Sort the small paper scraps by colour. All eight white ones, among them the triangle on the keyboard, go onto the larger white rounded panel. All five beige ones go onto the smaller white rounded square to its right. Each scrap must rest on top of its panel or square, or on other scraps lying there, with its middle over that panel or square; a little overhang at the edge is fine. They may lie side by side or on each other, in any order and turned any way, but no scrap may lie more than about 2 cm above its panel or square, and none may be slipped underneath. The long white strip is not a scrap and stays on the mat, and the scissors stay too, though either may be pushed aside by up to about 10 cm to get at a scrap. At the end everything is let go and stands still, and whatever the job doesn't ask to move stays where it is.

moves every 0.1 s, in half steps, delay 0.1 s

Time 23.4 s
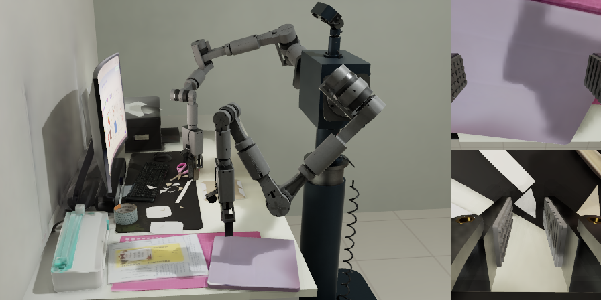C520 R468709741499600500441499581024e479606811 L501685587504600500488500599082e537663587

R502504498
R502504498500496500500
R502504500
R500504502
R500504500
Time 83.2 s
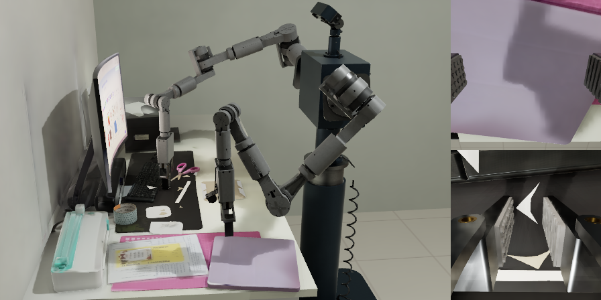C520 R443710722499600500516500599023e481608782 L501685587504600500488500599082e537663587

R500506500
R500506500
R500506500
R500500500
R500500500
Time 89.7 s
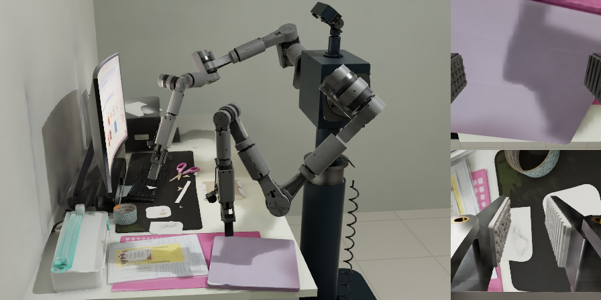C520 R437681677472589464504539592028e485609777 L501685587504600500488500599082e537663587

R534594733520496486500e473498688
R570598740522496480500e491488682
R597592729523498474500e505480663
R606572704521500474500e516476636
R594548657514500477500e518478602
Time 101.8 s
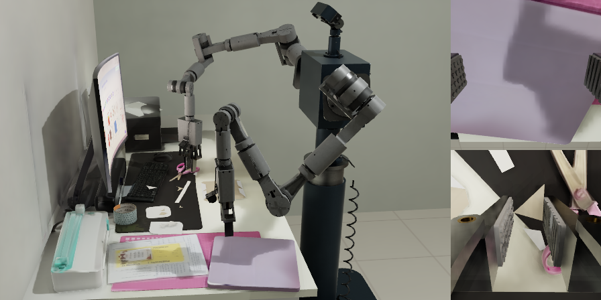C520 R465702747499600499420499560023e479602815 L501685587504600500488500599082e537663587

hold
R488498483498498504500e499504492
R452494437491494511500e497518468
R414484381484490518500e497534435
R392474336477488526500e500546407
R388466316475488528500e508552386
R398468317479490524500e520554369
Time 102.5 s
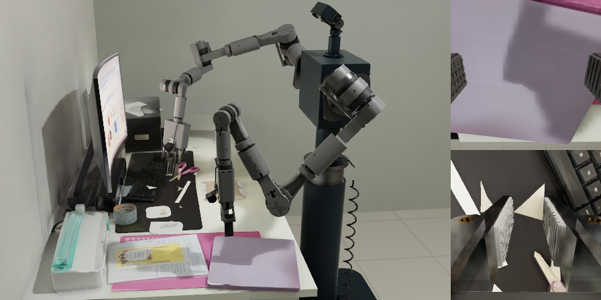C520 R441697717480597484416491554023e480610799 L501685587504600500488500599082e537663587

R423480327484492518500e533554359
R461502349489492511500e545550360
R497528377496492504500e554540369
R530548403502490496500e557530381
R552556425505490492500e554522401
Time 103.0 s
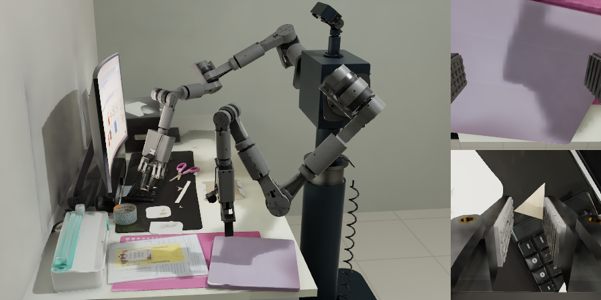C520 R430698684472593476414486548023e488620770 L501685587504600500488500599082e537663587

R558550446505490490500e546514426
R541532468505492492500e529506457
R518512486e512502483
R506504497
hold
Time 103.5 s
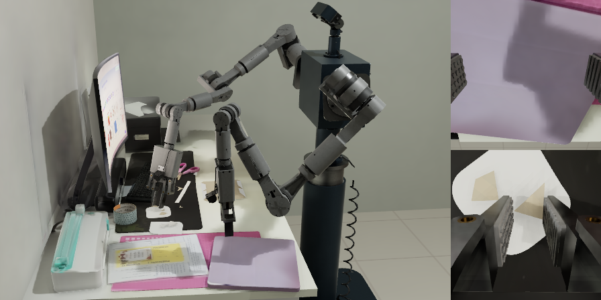C520 R440707674478595478410489542023e497623755 L501685587504600500488500599082e537663587

hold
hold
hold
R498498500500500500509
R500498500500500500509
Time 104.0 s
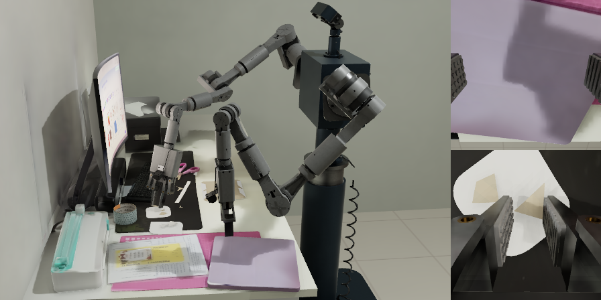C520 R440707674478595478410489542025e497623755 L501685587504600500488500599082e537663587

R500464500500500500507
R500432500
R496452500
R496484500
hold
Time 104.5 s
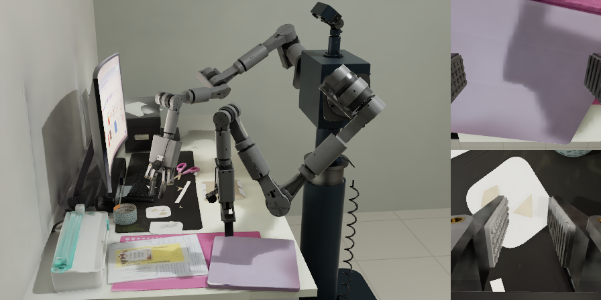C520 R439697674478595477410489542031e495621757 L501685587504600500488500599082e537663587

hold
R498498502e497502508
R491492511500498504500e488498519
R486486523501496508500e476494536
R484486541505494509500e469484547
R492492555509490507500e464476557
R500504574514490505500e461470566
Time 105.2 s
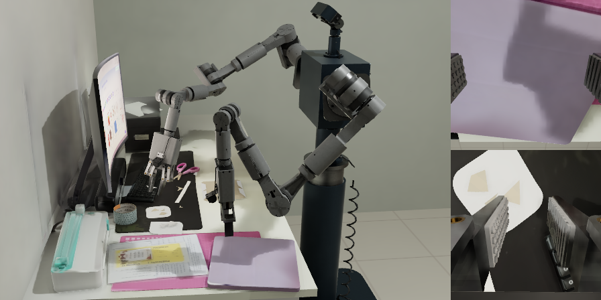C520 R438696681475594479409484537031e489618766 L501685587504600500488500599082e537663587

R514518594518490502500e462466575
R526530615520490498500e464464579
R535540628523492494500e468462577
R540542635525496491500e475462570
R539536625521498490500e482466558
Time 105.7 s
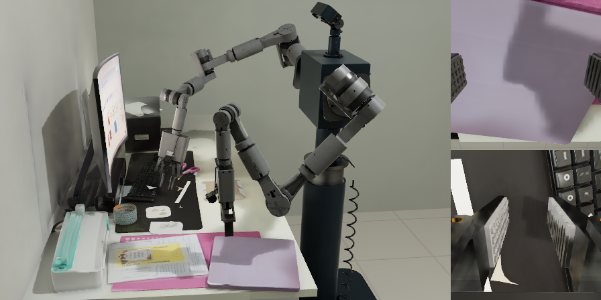C520 R447705710480598495405482527031e481610783 L501685587504600500488500599082e537663587

R534526602517498492500e487474549
R519514566511500495500e493484529
R507504525e497492510
R499500506
hold
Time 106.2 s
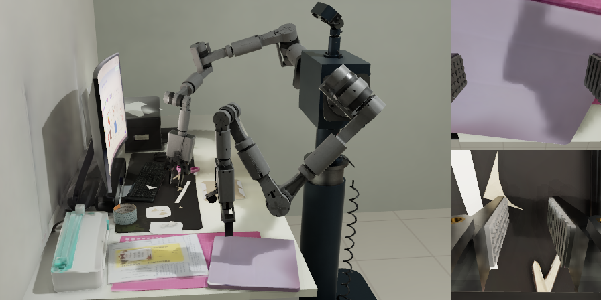C520 R452709726484599504405484526031e479606791 L501685587504600500488500599082e537663587

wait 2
R500500498
R498500496
R499500494
R498502496
R498502496
R498500496
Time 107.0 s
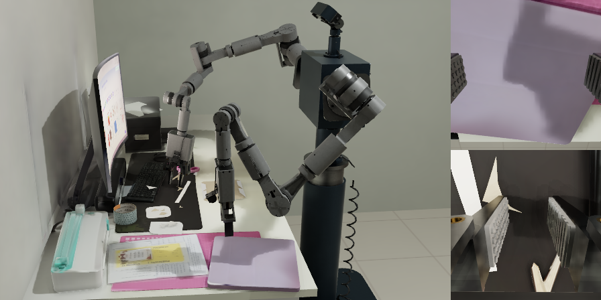C520 R451709725484599504405484526031e479606790 L501685587504600500488500599082e537663587

R498500496
R498500496
R499502494
R498502496
R498500496
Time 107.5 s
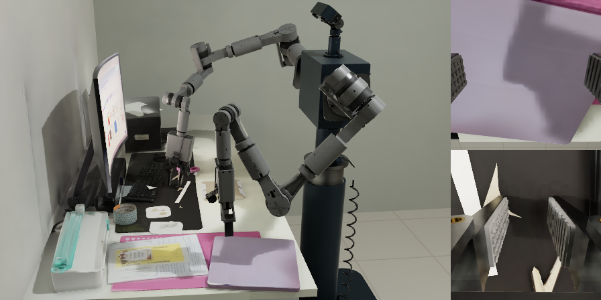C520 R451709724484599504405484526031e479606789 L501685587504600500488500599082e537663587

R498500496
R498502496
R499502494
R499500494
R499500494
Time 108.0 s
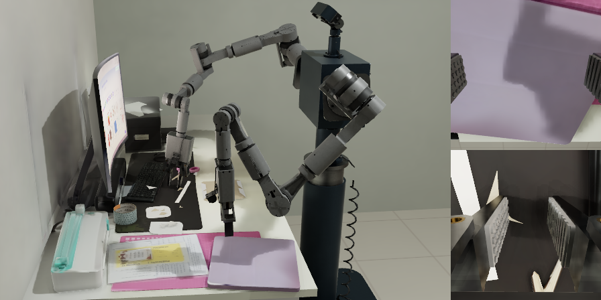C520 R451709723484599504405484526031e480606788 L501685587504600500488500599082e537663587

hold
R500502498
R500504500
R500506500
R500506500
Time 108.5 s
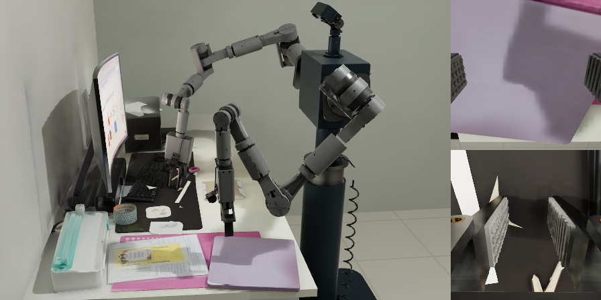C520 R450709722484599504405483526031e480606787 L501685587504600500488500599082e537663587

R500504500
R500504500
R500506500
R500506500
R500500500
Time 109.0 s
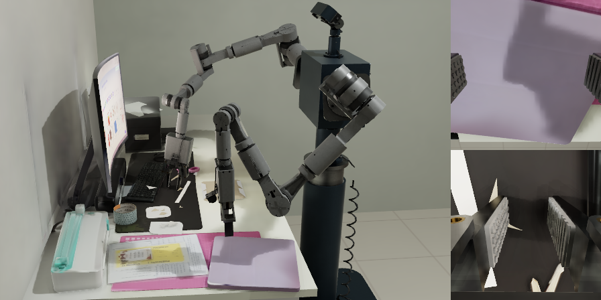C520 R450710721484599503405483525031e480607787 L501685587504600500488500599082e537663587

R500500500
R500500500
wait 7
R490502503
R479502504
R477500504
R477500504
R486502501
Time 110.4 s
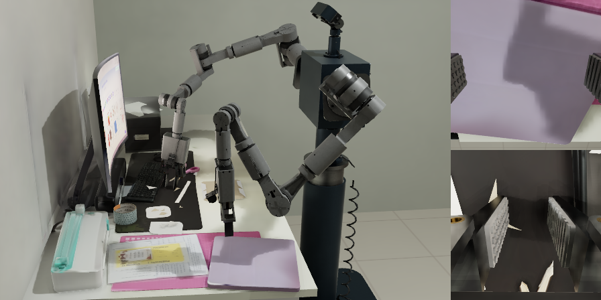C520 R446710722484599503405484526031e480606787 L501685587504600500488500599082e537663587

R496502502
R500452500
R500404500
R494432497
R496480500
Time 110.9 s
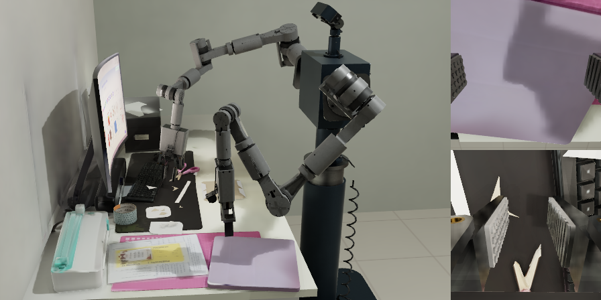C520 R446700722484599503405484525031e479602787 L501685587504600500488500599082e537663587

hold
hold
hold
R500504500500496498500e500502500
R504512498500488496500e502508498
R510520499501480492500e502516498
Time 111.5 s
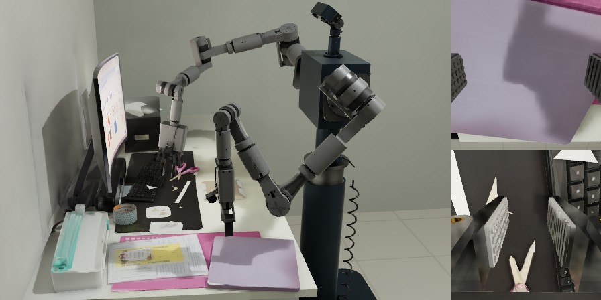C520 R445699722485599503404484521031e479601788 L501685587504600500488500599082e537663587

R516528500501472486500e504522496
R518532498499468486500e505526494
R520534498499470486500e506526497
R520532498499472488500e507526495
R516526498497476490500e504520496
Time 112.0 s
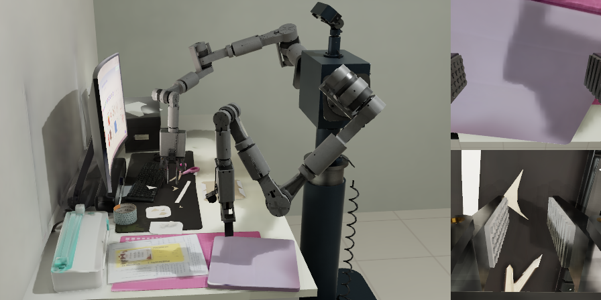C520 R450707722496600501400496493031e480606787 L501685587504600500488500599082e537663587

R510516499499486494500e502512498
R502506500e502504498
hold
hold
hold
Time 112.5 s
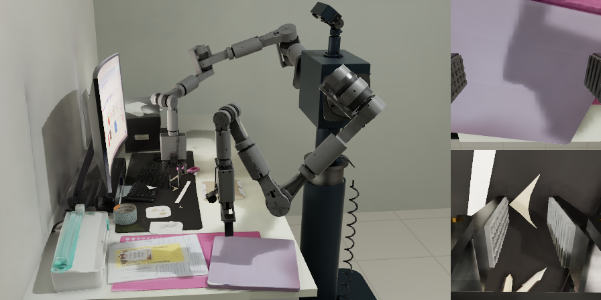C520 R451709721499600500401499487031e480608787 L501685587504600500488500599082e537663587

hold
R502502498
R502504498
R502504500
R502504500
R502504498
R502504498
R502502498
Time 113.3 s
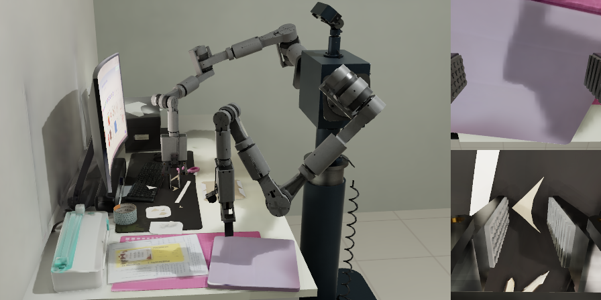C520 R452710721499600500401499487031e480609786 L501685587504600500488500599082e537663587

R502504500
R500506502
R500506502
R500504500
R500504498
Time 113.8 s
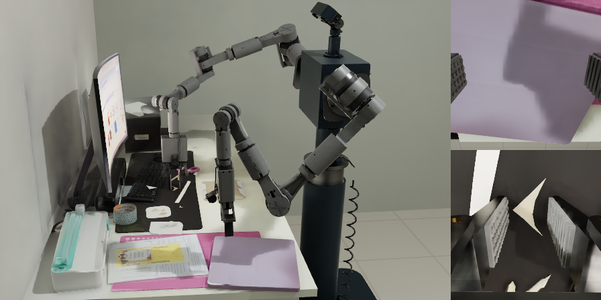C520 R452711721499600500401499487031e481609786 L501685587504600500488500599082e537663587

R500506500
R500500500
R500500500
R500500502
R500498502
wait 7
R500500500500500500494
R500500500500500500494
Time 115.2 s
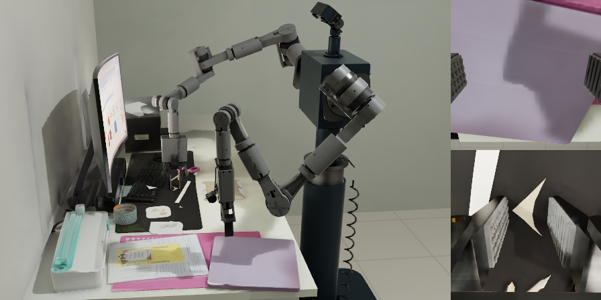C520 R452711721499600500401499487031e481609786 L501685587504600500488500599082e537663587

R500500500500500500495
hold
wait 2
R500464500
R500428500
R496448498
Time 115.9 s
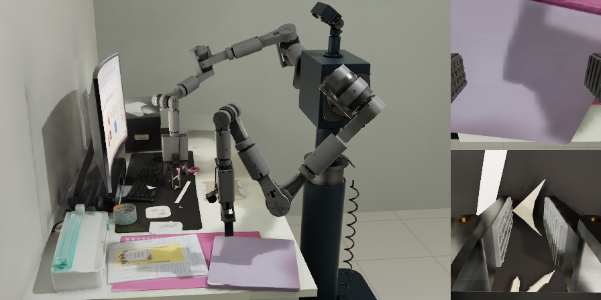C520 R453707721500600500401500487025e480608787 L501685587504600500488500599082e537663587

R496484498
hold
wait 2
R489502475496502504500e503506486
R459504409484506514500e513518449
R440504341474512521500e528532408
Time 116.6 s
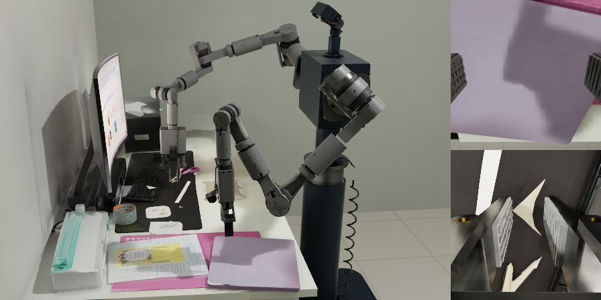C520 R447703713493600495401493490025e482606782 L501685587504600500488500599082e537663587

R445506311469518523500e544538384
R468514324472518519500e555536381
R492520360481514512500e555530397
R507516414489508505500e539518432
R512508463e517506474
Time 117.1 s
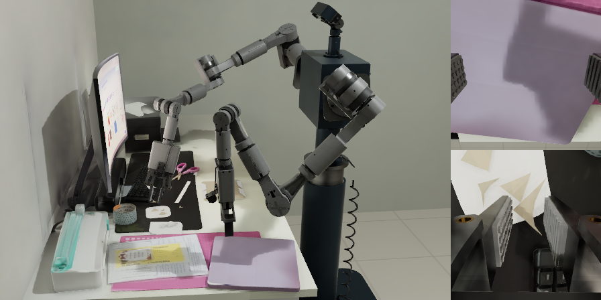C520 R439705674477594476403478505025e490613760 L501685587504600500488500599082e537663587

R507502491
hold
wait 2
R500500502500500500506
R500498500500500500506
R498464500500500500505
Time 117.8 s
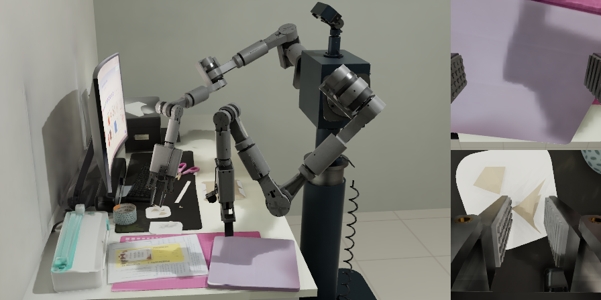C520 R439706673477594476403477506028e492613758 L501685587504600500488500599082e537663587

R500430500
R496416500
R496416500
R498450500
R498484500
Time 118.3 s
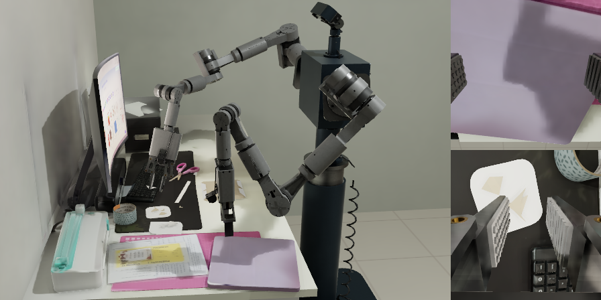C520 R439688673476594475403477506029e488607761 L501685587504600500488500599082e537663587

hold
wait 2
R497502510e495502510
R492506537498504496500e484504539
R488514579499508492500e470508577
R491526622501510490500e462510613
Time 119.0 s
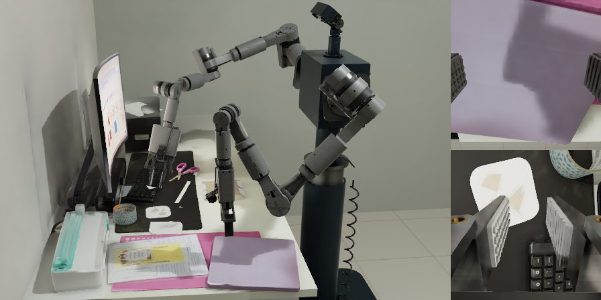C520 R439689680479594475402480509029e485607771 L501685587504600500488500599082e537663587

R510538658506512484500e463510641
R539550689510512479500e474506658
R569556706513512475500e485498667
R598554715517512470500e499490667
R617546707517512468500e512486652
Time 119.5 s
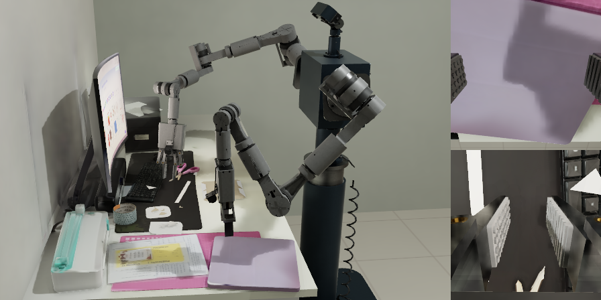C520 R453701728498599485402500518029e480607806 L501685587504600500488500599082e537663587

R620532681517510472500e519482629
R604520641514508477500e520482597
R566508585510506485500e514486556
R525502535505502494500e506494521
R503500506
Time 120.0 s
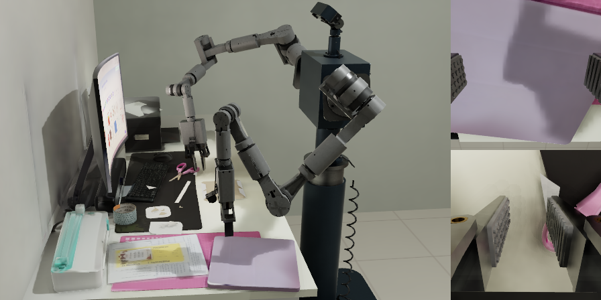C520 R474707759515599496404515525029e483604829 L501685587504600500488500599082e537663587

hold
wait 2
R500502498500500500493
R498502496500500500493
R498502496500500500494
R498502496
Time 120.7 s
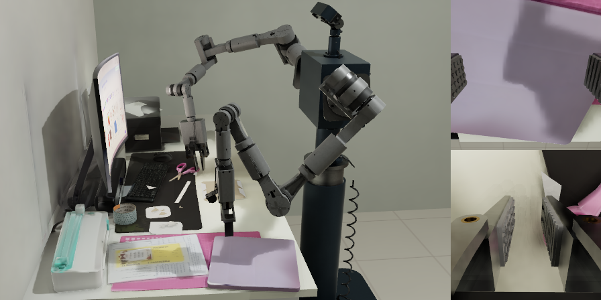C520 R474707759515599496404515525020e483604829 L501685587504600500488500599082e537663587

R498502496
R498504496
R498504496
R498502496
R498502496
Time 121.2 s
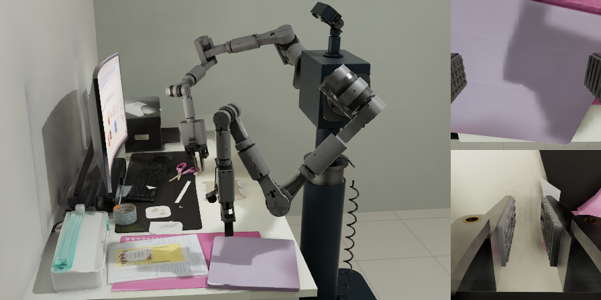C520 R474707758515599496405515526020e482605828 L501685587504600500488500599082e537663587

R499502494
R499502494
R498502496
R498502496
R498504496
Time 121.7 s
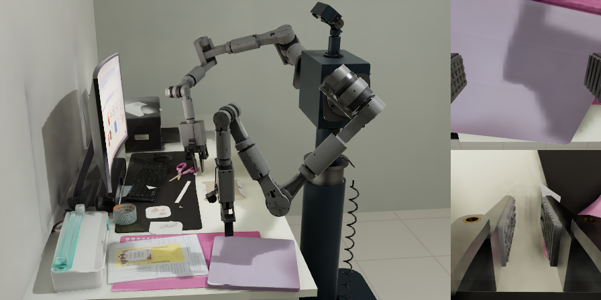C520 R474708757515599496405515526020e482606827 L501685587504600500488500599082e537663587

R498504496
R498502496
R498502496
R498502496
R498502496
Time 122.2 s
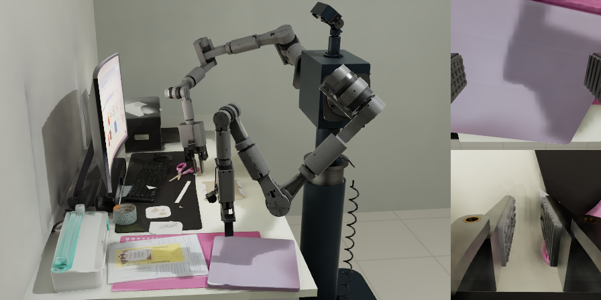C520 R473709756515599496405515526020e482606826 L501685587504600500488500599082e537663587

R498502496
R500504496
R500506498
R500506500
R500504500
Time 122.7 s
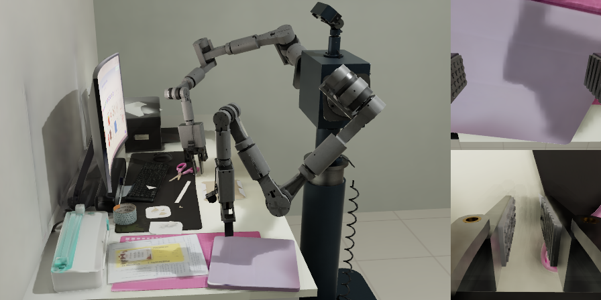C520 R473709755515599496405515526020e482607825 L501685587504600500488500599082e537663587

R500504500
R500506500
R500506500
R500504500
R500500500
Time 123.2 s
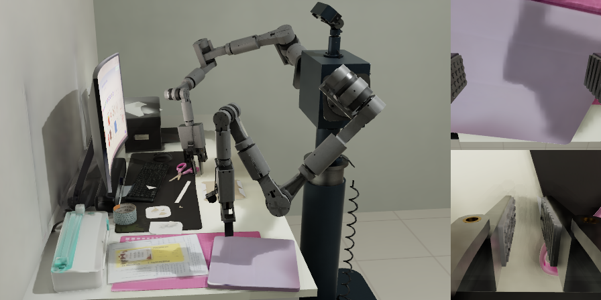C520 R473710755514599496405515526020e482607825 L501685587504600500488500599082e537663587

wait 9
R493502489
R486500480
R486500480
R486500480
R486500478
R488500479
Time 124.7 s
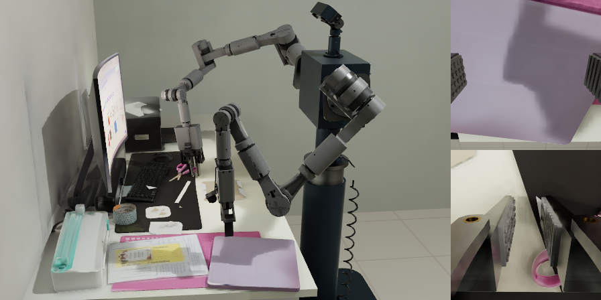C520 R469710750515599496405515526020e481608821 L501685587504600500488500599082e537663587

R493500489
hold
R500452500
R500404498
R494432497
